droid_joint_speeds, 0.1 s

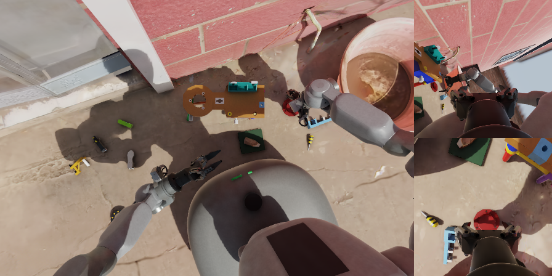R joints -37 47 -24 72 -38 -13 -61, 383 -330 14, 1 -4 -100, 98 20 1, 96. L joints 35 -36 59 -78 -107 0 73, 285 64 303, 21 -96 20, -33 13 94, 95. Camera 312 99 1142, 5 -2 -100, -32 -95 0

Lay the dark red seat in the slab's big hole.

[0.02, -0.07, 0.10, -0.06, 0.22, 0.30, -0.04, 0.20, 0.00, 0.00, 0.00, 0.00, 0.00, 0.00, 0.00, 0.01]
